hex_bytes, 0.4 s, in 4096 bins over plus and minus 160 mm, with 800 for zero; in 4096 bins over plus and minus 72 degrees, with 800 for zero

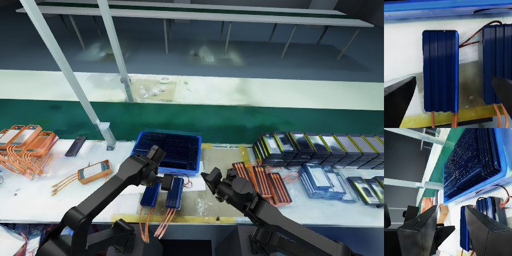R 72 622 305, -68 29 67, 36 93 -4, 30. L -147 696 306, 3 97 23, 99 1 -16, 85. Camera 815, 3 73 68, 100 -3 0

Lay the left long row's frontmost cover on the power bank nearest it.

800800800800800800A6D7F78077ED8007FF807000
